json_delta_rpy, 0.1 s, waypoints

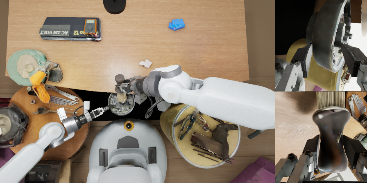R 383 26 250, 13 61 -78, -53 71 47, 37. L 274 90 109, 37 -80 -47, 20 -43 88, 47. Camera 306 -21 871, 7 -5 -100, -1 -100 5

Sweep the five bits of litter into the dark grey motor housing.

{"right": {"position": {"x": -2.6, "y": 0.0, "z": 23.1}, "rotation": {"roll": 0.1, "pitch": -0.4, "yaw": 0.5}, "grip": 0.00}, "left": {"position": {"x": -0.1, "y": -0.6, "z": 0.5}, "rotation": {"roll": -0.3, "pitch": -0.2, "yaw": 0.8}, "grip": 0.03}}
